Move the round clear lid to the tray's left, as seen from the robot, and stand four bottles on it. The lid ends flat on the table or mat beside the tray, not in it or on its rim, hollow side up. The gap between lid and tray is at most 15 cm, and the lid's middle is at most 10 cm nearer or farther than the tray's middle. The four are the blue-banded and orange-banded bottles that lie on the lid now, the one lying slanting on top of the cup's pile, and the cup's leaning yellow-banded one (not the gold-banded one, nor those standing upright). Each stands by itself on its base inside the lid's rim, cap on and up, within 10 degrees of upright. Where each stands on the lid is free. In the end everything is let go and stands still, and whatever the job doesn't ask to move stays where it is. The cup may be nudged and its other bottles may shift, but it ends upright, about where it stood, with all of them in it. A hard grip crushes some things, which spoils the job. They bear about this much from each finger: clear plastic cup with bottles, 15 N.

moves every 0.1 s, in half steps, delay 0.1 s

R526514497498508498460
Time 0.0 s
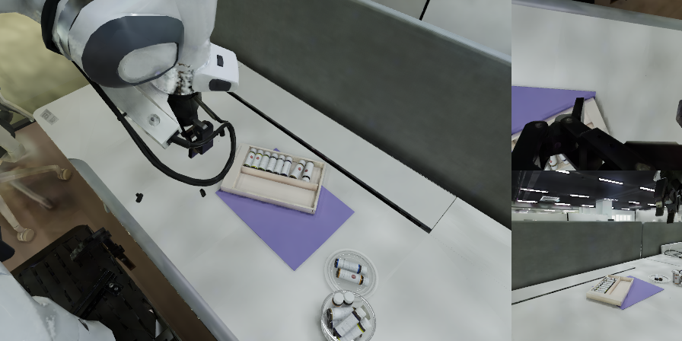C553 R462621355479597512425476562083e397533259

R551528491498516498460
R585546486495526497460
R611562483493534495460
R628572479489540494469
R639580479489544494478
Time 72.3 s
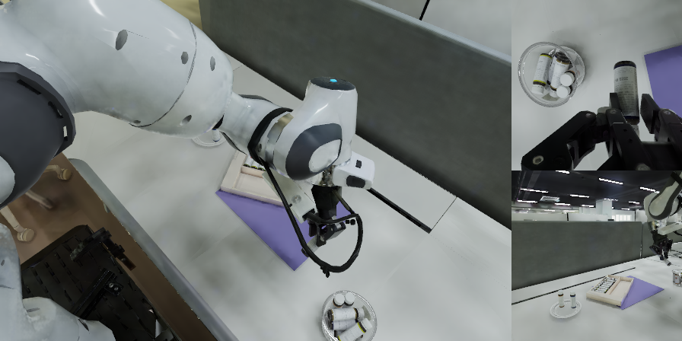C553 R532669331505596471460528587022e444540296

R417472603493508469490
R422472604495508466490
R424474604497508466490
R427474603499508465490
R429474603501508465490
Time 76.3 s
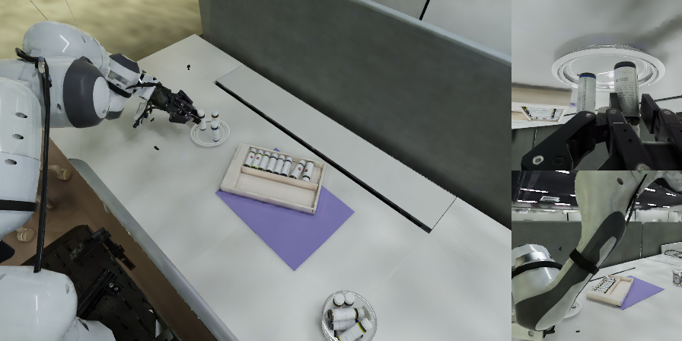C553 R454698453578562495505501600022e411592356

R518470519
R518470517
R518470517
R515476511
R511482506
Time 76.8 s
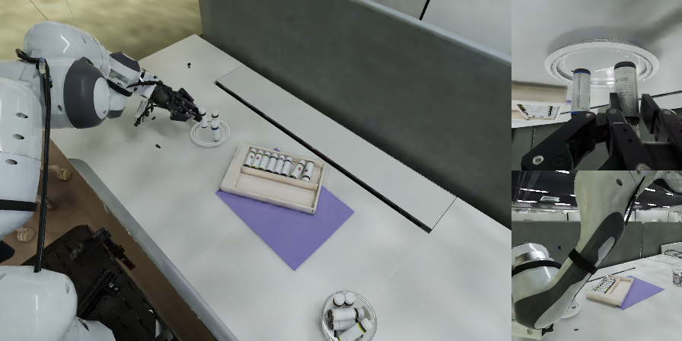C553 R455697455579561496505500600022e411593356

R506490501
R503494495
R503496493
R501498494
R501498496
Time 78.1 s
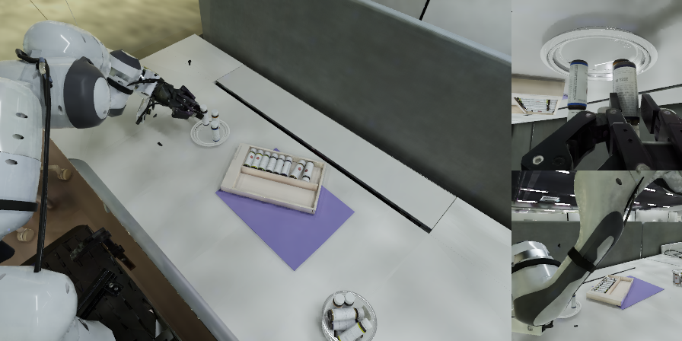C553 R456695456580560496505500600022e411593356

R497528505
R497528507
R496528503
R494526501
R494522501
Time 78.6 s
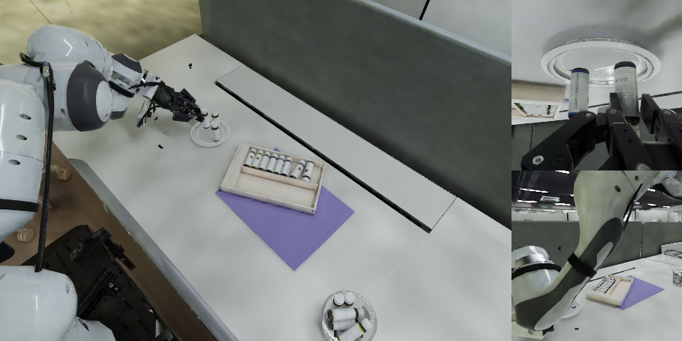C553 R456698455580560495505501600022e411595356

R495516503
R495512505
R495512507
R495512507
R495512507
R495510507
R495508505
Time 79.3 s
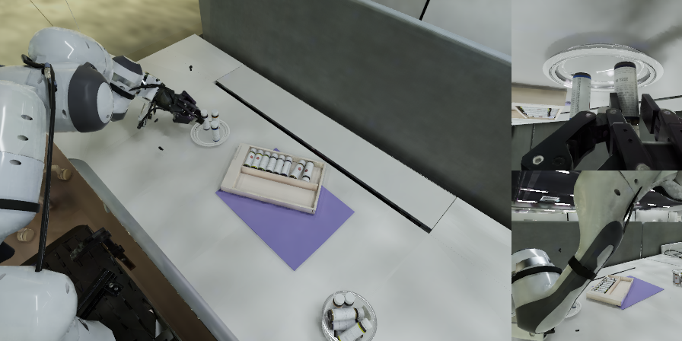C553 R456700455580560495505502600022e411596357

R495506505
R496506503
R498506502
R498506500
R498506500
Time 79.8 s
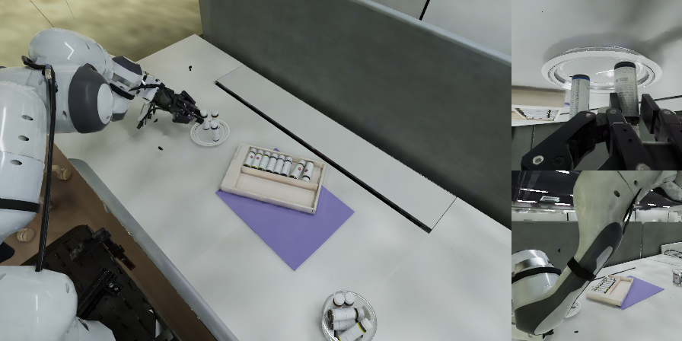C553 R456700455580560495505501600022e411597357

R498506500500500500519
R498506500500498500519
R498506500500498500519
R502500500500500498512
R506492499
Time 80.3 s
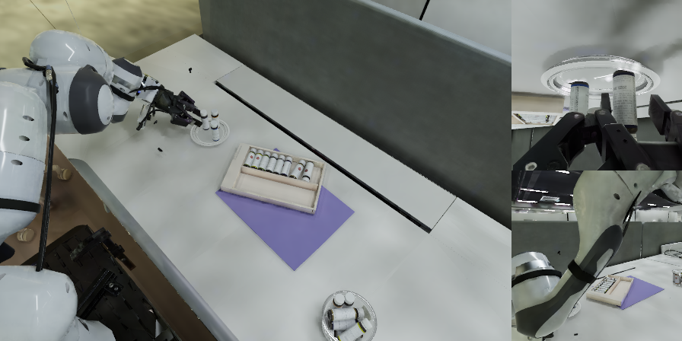C553 R455702455579561496504500600039e411597357

R508486500
R506488501
R504490497
R501492496
R499494496
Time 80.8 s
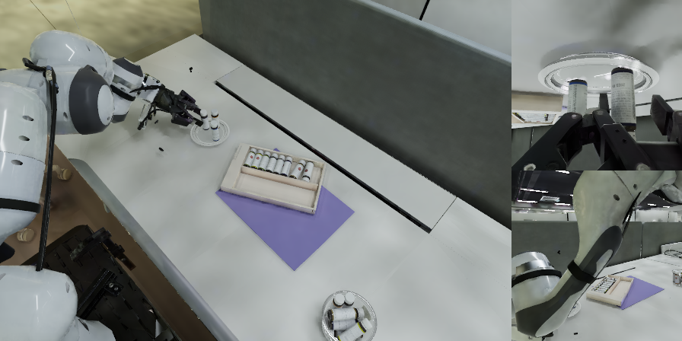C553 R455701456580560497505500600041e410597357

R499494496
R501494496
R491484496
R483474495
R473466497
R467460497
R468454494
R471452490
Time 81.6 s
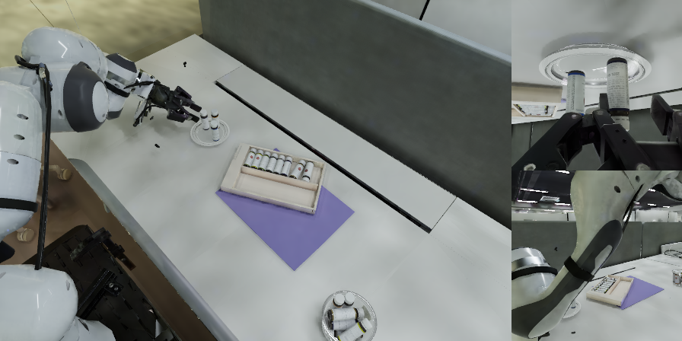C553 R452697457581559497504499600041e409595356

R475434487
R478416482495502505500
R481402475493502508500
R483394469491500508500
R504414440488500513489
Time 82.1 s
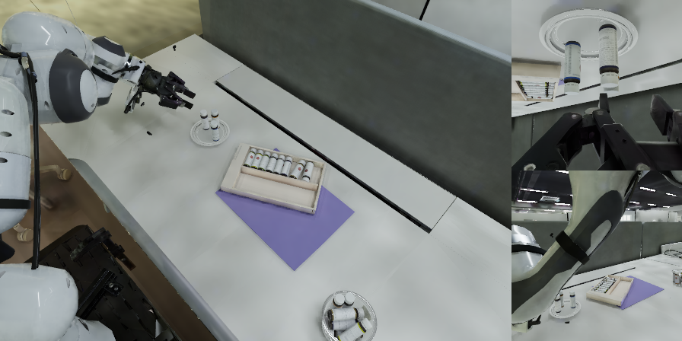C553 R449682459582558498505497600041e407588354

R521438416485500515489
R544470389481500518491
R558490376480500523500
R566502366479498527500
R567504359479498529500
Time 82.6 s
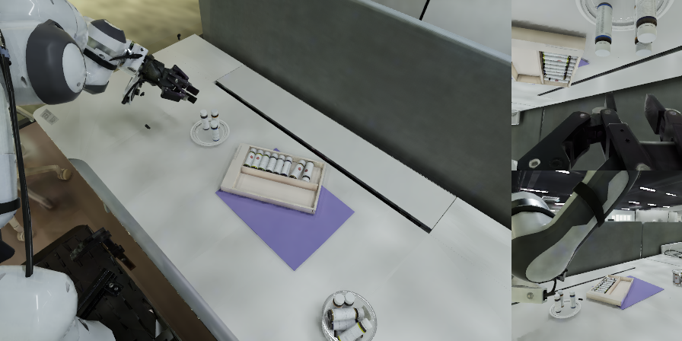C553 R456672447579561491507505600030e411573348

R567502351480498531500
R566498347480496531500
R566496345482496532500
R565496343482496532500
R565496343484496532500
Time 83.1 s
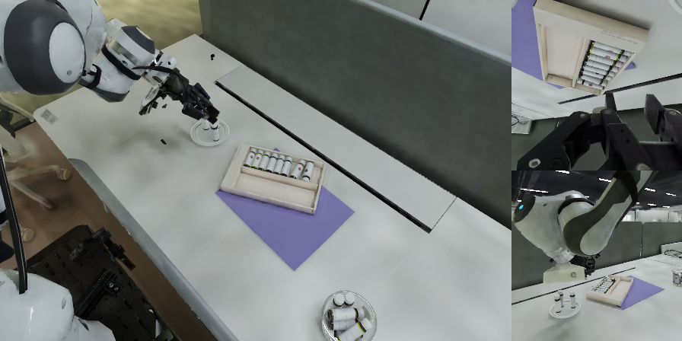C553 R473672423570569481508519598030e420558337

R564496346486496531500
R564496348487494533500
R563494352489494533500
R564494354490494533500
R564494356490494533500
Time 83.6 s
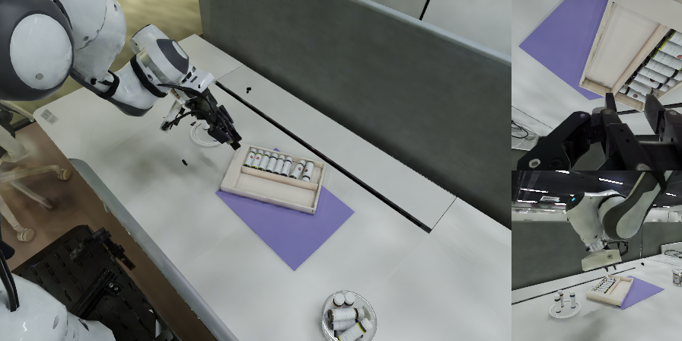C553 R490671397558577473504530595030e427547323

R562494358493494534500
R561494361495494534500
R561494363497494533500
R564494364496494531500
R564494366498494531500
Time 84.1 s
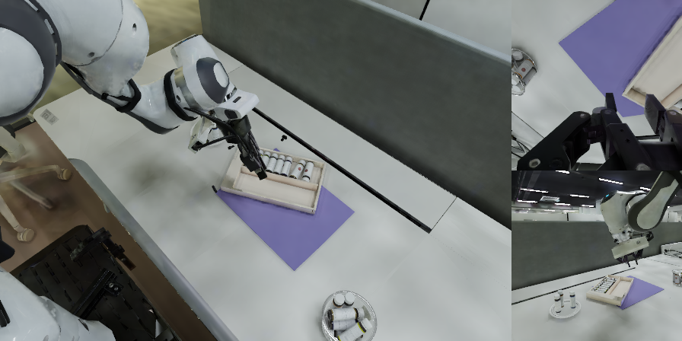C553 R507670371544584467498538593030e431541311

R563496370500492531500
R563496372504492530500
R566496374506492527500
R568496375508492527500
R568496375507492525500
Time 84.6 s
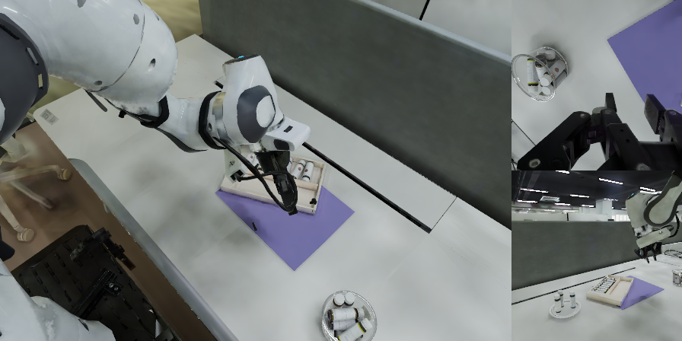C553 R523669345529589465490539591030e435539302

R569496379509490525500
R571496381511490524500
R572496387513490522500
R578494392512492520500
R580496402512492518500
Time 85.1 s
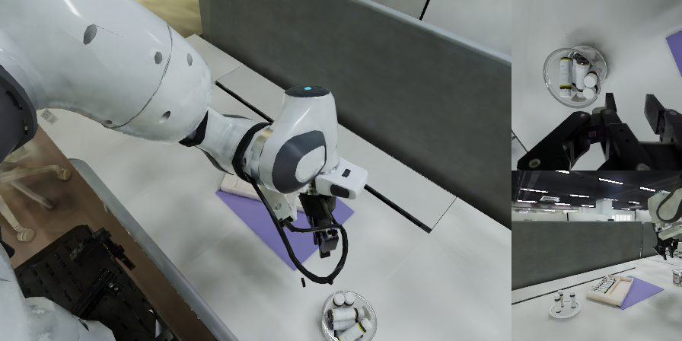C553 R536668320515594469481534592030e440538295

R579500408512492516500
R577506417509492514500
R572510422509492514500
R565516431507494515500
R560520434507494515500
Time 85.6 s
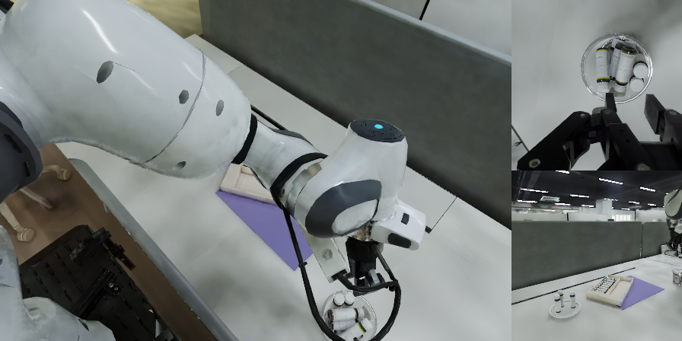C553 R549666301508596475475526593030e446540291

R553536448505496513500
R545550460504496511500
R532562477504498507500
R522568489503498505500
R518564500
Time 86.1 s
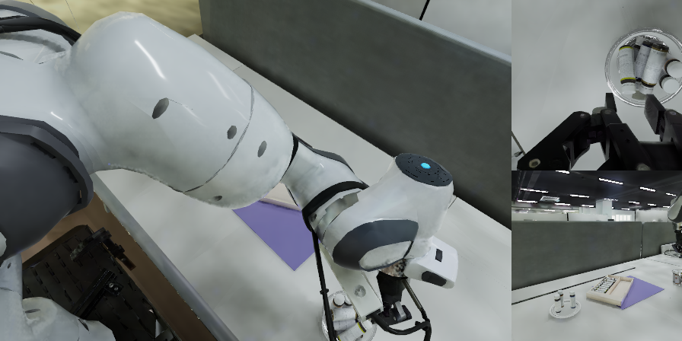C553 R555672291502597477472523593030e454545291

R517558505
R517548505
R517540505
R517528505
R517518505
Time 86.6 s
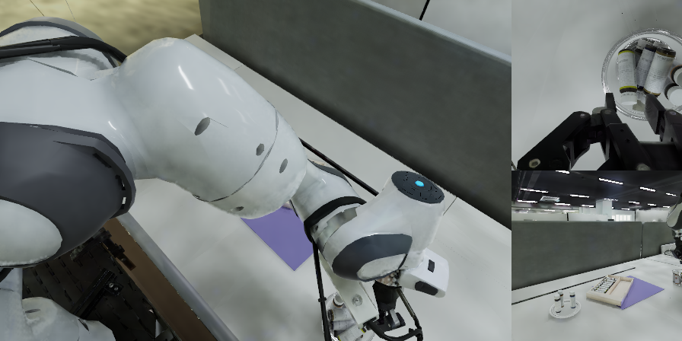C553 R555681291500597476471523593030e459548293

R517512505
R515508505
R513508503
R509506502
R504504501
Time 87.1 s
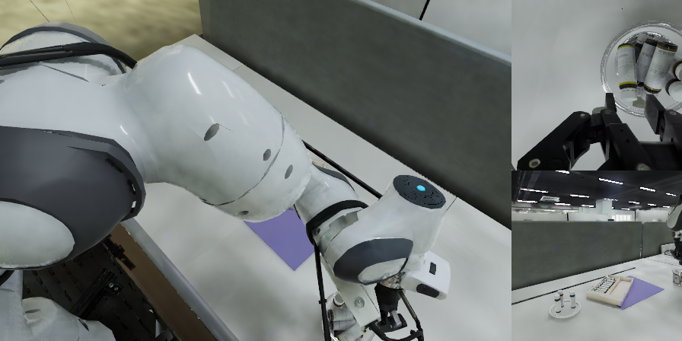C553 R557682291501597478471522593030e460550293

hold
hold
hold
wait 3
R500514500500496500500
R502532502498494500500
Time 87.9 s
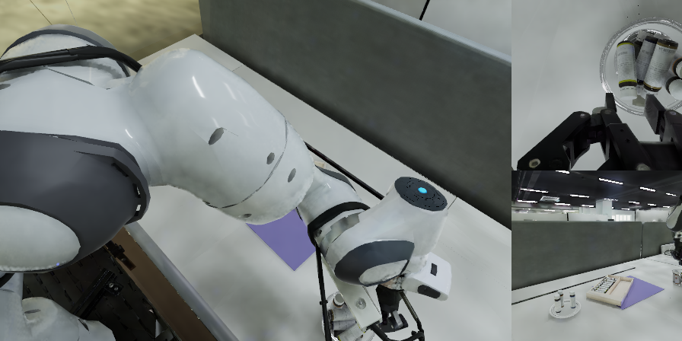C553 R558683291502598478471521593030e461550293

R502544502498494500500
R502552502
R502548500
R504542499
R504526499
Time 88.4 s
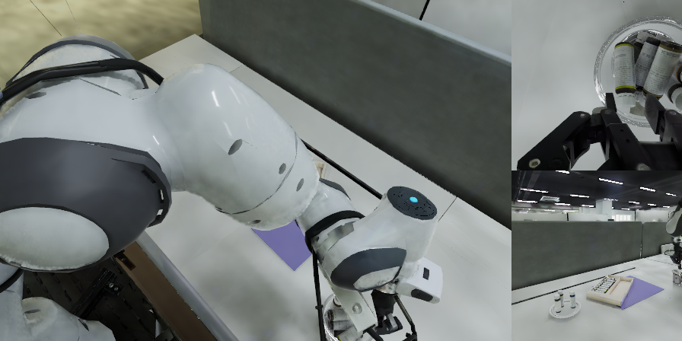C553 R558690292502598478468521592030e464553294

R504520499
R504516499
R504516499
R504518499
R502520500
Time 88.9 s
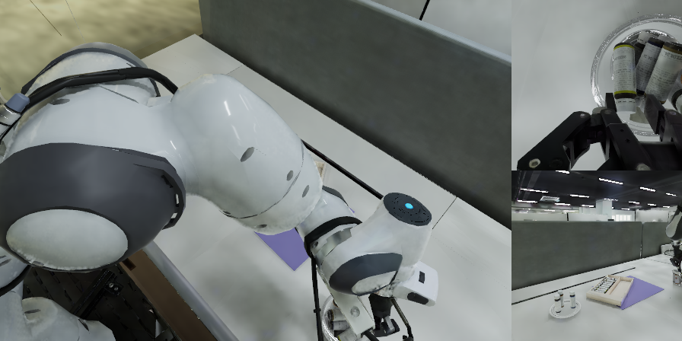C553 R558694292502597478468522592030e466555295

R500522500
R500516500
R500510500
R502506500
R502504498
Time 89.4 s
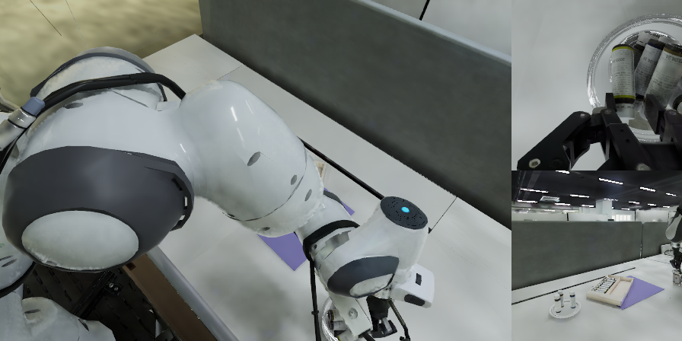C553 R557697292502597478467522592030e467557295

R502504498
R502504498
R502504498
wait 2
R502502498500502500470
R502502498500502500470
R500502500500502500474
R498502502500500500479
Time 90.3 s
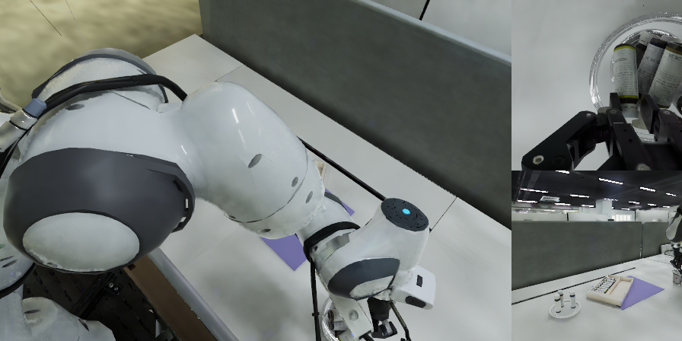C553 R558697291502598478468522592021e467557295

R498502502500500500479
R496502503500500500479
R496502503
R498502502
R496502503
R496502503
R496490503
R496478503
R496464503
R496450503
R496422503
R496398503
R494378499
R489370498
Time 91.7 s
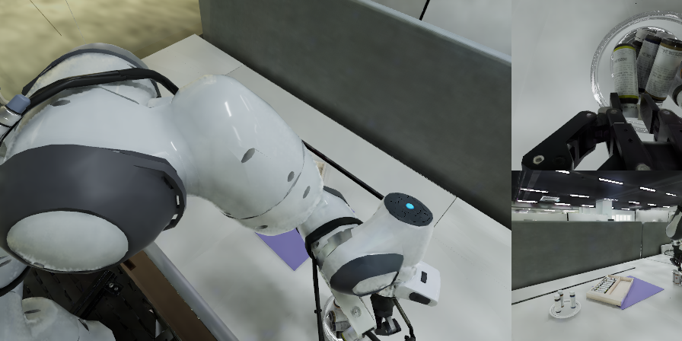C553 R559692292503598479469521593021e465554294

R482370500
R476376503
R461388520496498499490
R448400535493498497490
R428424556492500491490
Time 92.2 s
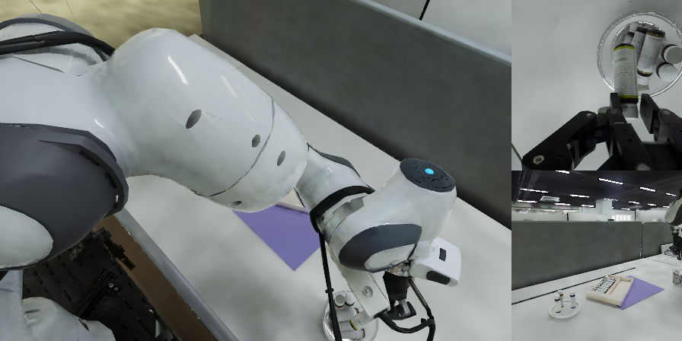C553 R560674295505598479470521593021e457547292

R410444570490502490490
R395460583489504486490
R391466592490504482490
R388470599492504479490
R388470601493502477490
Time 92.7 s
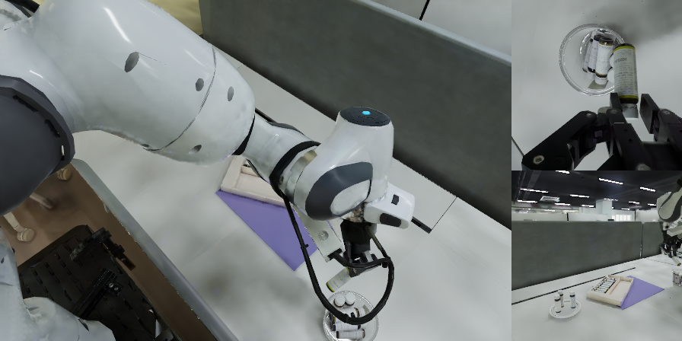C553 R547669314512596473474529592021e446541295

R391470602495502477490
R393470604497502476490
R397470603499504474490
R398470601501504473490
R400470598501504473490
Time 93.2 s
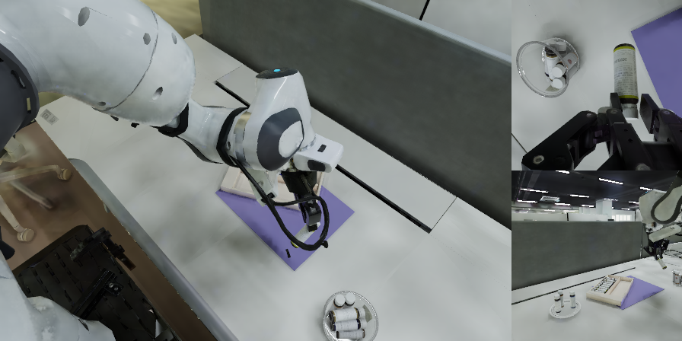C553 R529668339526592471481534592021e436538299

R404470598501502473490
R405468595501502473490
R409466593500504471490
R411466592502504471490
R416466595504504471490
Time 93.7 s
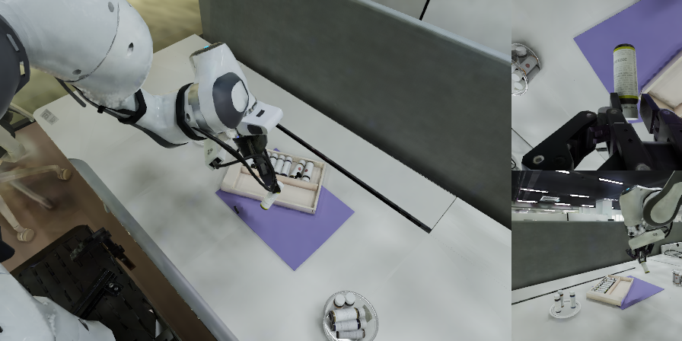C553 R510668364539588474487533594021e430538303

R423464600506502468490
R427466603506502468490
R431470608508502468490
R433476612508502470490
R436478615510502469490
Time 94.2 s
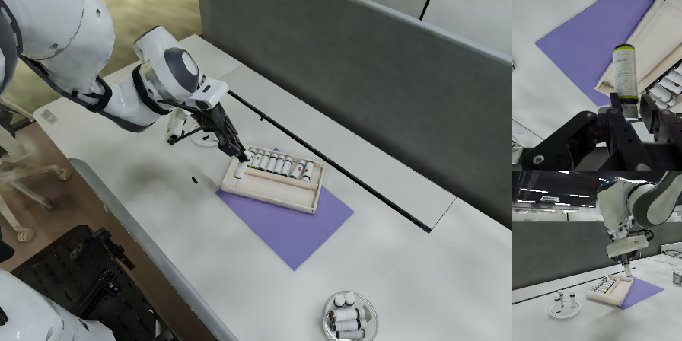C553 R491665386553583481492526596021e424539309

R437478619510502469490
R439478621512502469490
R438478623512502469490
R441478621512502471490
R445478618515502472490
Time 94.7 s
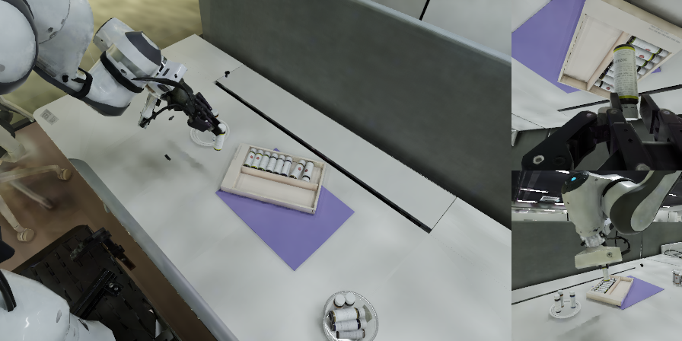C553 R474665409565576490495517598021e420544320

R450476613513502473490
R455474607513502473490
R461474598513500475490
R464474593511500475490
R470482582510502478490
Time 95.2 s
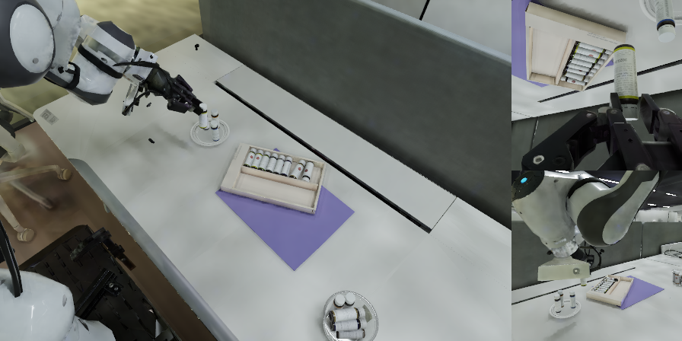C553 R460665429572569499496506600021e416552331

R473488577510502478490
R482506563506502480490
R490520549505502483490
R503532532503502485490
R513536522501502485490
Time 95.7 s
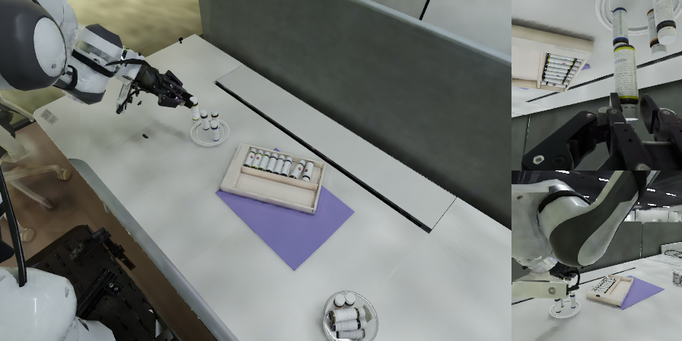C553 R452671441576565503496500600021e412561340

R519538514499502486490
R521536512500500488490
R519532512500500488490
R515530513500498490490
R513522516500498490490
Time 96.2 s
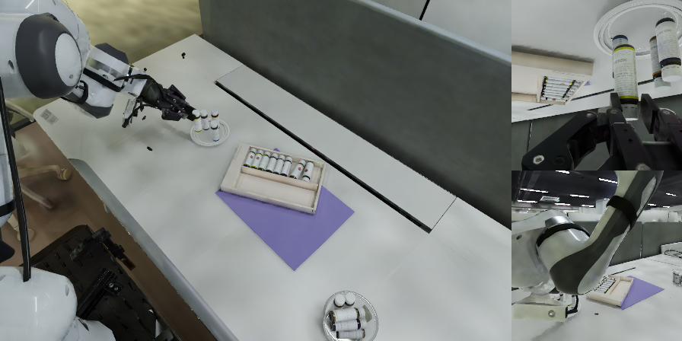C553 R452684441578563501498500600021e412569346

R514516518500496492490
R514508519502496491490
R516502519502496491490
R516490517502496491490
R516480517500496492490
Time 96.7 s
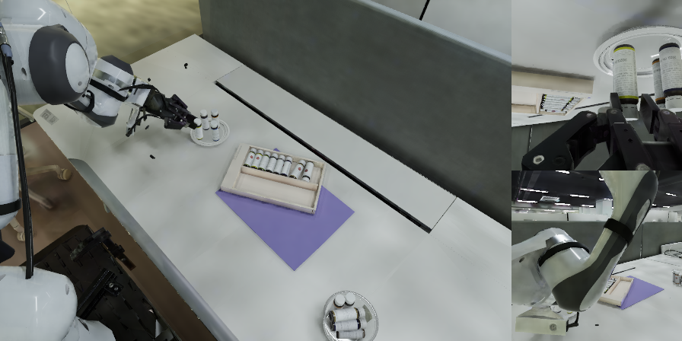C553 R452692441578563501498500600021e411574349

R513472516500496492490
R513468516500496492490
R513468516500496492490
R513470514500496490490
R510474510500496492490
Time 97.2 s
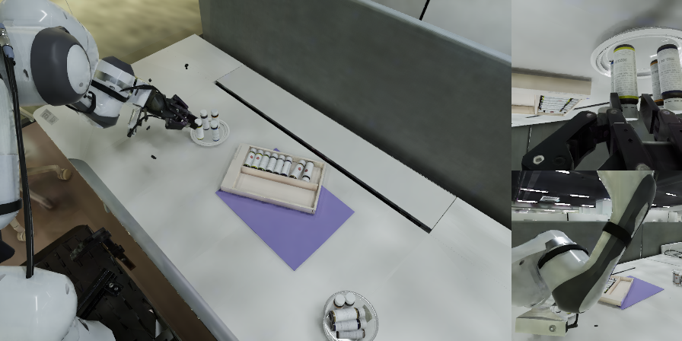C553 R453692442578562502498500600021e411575349

R507480505499498494490
R504486499
R503490495
R503492493
R503492493
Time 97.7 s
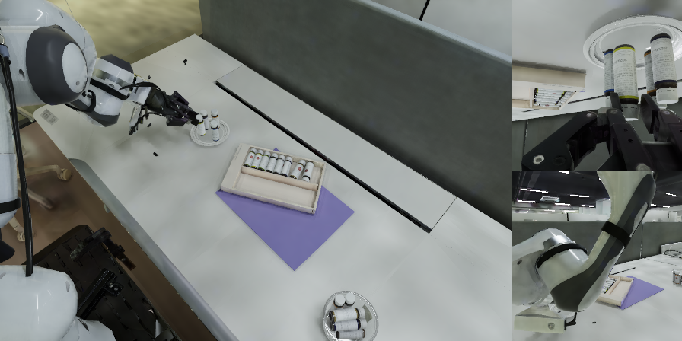C553 R454690443580560503497499600021e410575349

R501494496
R499494496
R499496496
R499498496
R499502496
